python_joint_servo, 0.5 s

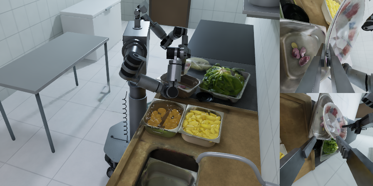R joints 155 -94 52 106 65 -103 93, 362 -106 348, 10 66 -74, 12 73 67, 41. L joints -130 -78 144 -112 -59 76 -41, 394 100 275, 1 -73 -69, -54 -58 61, 3. Torso joints 98. Base. Camera 208 -1727 1222, -8 82 -56, 100 10 0
right.servo_j([2.702, -1.642, 0.907, 1.843, 1.136, -1.795, 1.622])
right.gripper.move(0.041)
left.servo_j([-2.262, -1.363, 2.517, -1.963, -1.026, 1.327, -0.718])
left.gripper.move(0.003)
torso.move(0.098)
base.move(0.000, 0.000, 0.000)

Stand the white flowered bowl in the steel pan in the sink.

right.gripper.move(0.040)
left.servo_j([-2.305, -1.400, 2.525, -1.988, -1.012, 1.416, -1.150])
left.gripper.move(0.000)
